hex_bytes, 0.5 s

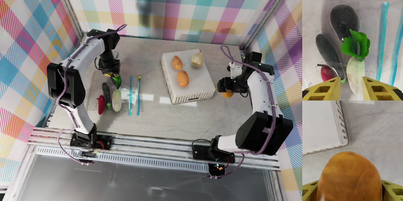R 388 699 435, -2 96 29, 100 3 -1, 62. L -184 713 526, 0 100 3, 100 0 -3, 25. Camera 860, 2 88 47, 100 -2 0

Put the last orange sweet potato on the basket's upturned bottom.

C424389C78947F85B4CA3800800800800800800C29
